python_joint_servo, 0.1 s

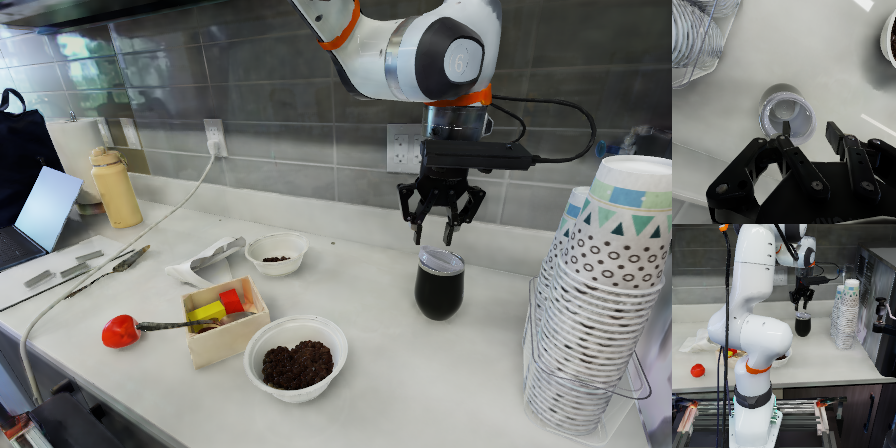R joints -21 18 2 -110 2 124 -54, 568 -184 163, -6 6 -100, -53 84 8, 44. Camera 59 -323 425, 76 50 -41, 53 -85 -4
arm.servo_j([-0.361, 0.310, 0.035, -1.926, 0.034, 2.168, -0.934])
arm.gripper.move(0.044)

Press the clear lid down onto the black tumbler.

arm.servo_j([-0.400, 0.367, 0.063, -1.829, 0.049, 2.051, -1.163])
arm.gripper.move(0.036)
